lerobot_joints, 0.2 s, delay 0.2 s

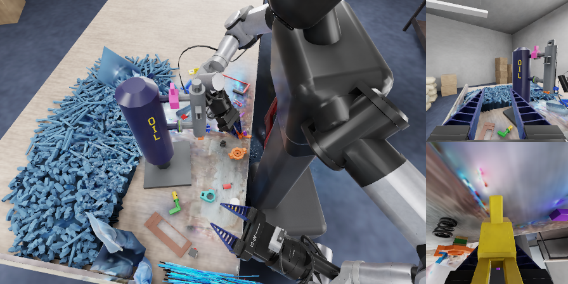R joints -35 -50 57 -107 -80 77 -2, 136 -111 13, -41 28 -87, -58 -82 1, 24. L joints 43 66 -13 -110 33 -69 82, 254 310 296, 82 -47 33, -49 -87 -1, 53. Camera 278 469 887, -3 -53 -85, -100 5 0
{"right_j1.pos": -34.6, "right_j2.pos": -49.8, "right_j3.pos": 57.2, "right_j4.pos": -107.2, "right_j5.pos": -79.8, "right_j6.pos": 77.3, "right_j7.pos": -2.1, "right_grip.pos": 23, "left_j1.pos": 43.5, "left_j2.pos": 66.0, "left_j3.pos": -12.5, "left_j4.pos": -109.8, "left_j5.pos": 33.4, "left_j6.pos": -69.4, "left_j7.pos": 81.9, "left_grip.pos": 51}

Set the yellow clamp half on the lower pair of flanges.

{"right_j1.pos": -34.5, "right_j2.pos": -51.1, "right_j3.pos": 56.6, "right_j4.pos": -109.5, "right_j5.pos": -80.2, "right_j6.pos": 77.4, "right_j7.pos": -1.2, "right_grip.pos": 0, "left_j1.pos": 42.8, "left_j2.pos": 67.0, "left_j3.pos": -13.2, "left_j4.pos": -109.7, "left_j5.pos": 33.6, "left_j6.pos": -69.7, "left_j7.pos": 78.6, "left_grip.pos": 23}
